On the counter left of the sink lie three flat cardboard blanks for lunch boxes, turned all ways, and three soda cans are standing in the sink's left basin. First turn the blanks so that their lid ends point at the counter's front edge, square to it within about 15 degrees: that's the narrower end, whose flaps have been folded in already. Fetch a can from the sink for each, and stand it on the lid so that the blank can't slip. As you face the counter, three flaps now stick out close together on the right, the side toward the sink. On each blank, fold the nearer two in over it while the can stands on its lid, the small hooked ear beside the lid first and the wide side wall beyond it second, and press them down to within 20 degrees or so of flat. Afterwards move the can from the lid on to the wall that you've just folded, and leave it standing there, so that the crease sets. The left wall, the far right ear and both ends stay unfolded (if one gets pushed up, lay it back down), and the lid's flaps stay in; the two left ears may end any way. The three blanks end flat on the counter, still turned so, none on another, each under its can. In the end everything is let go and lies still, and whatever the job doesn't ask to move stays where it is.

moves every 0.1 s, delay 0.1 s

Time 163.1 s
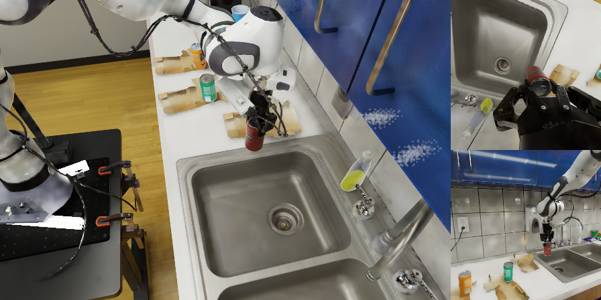C550 R521663406502600501449500586058e417543377

R494491546499514501490
R495492547499514501490
R496496547499514502490
R497499547499514502490
R498503544498514502490
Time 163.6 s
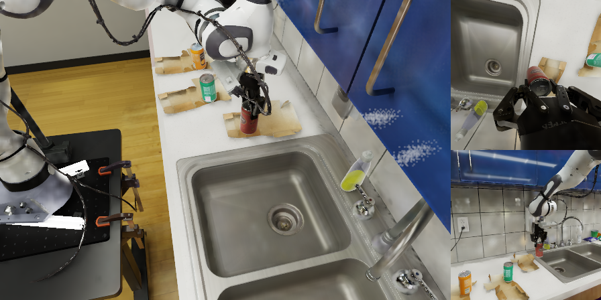C550 R518662423502600502462499593058e417544382

R499505539498512502490
R500505533498511502490
R502502522498508502490
R503500517498507502490
R503499514498507502490
